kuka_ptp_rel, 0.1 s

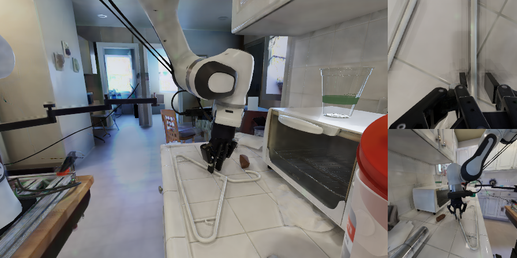R joints -20 33 30 -119 -13 141 80, 539 127 19, -14 13 -98, 89 46 -7, 30. Camera 380 -400 292, 17 95 -26, 98 -18 -1

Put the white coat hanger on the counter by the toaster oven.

PTP_REL {A1 -0.69, A2 -1.82, A3 0.83, A4 -0.50, A5 1.09, A6 -1.09, A7 -0.55}
GRIP(29.8)
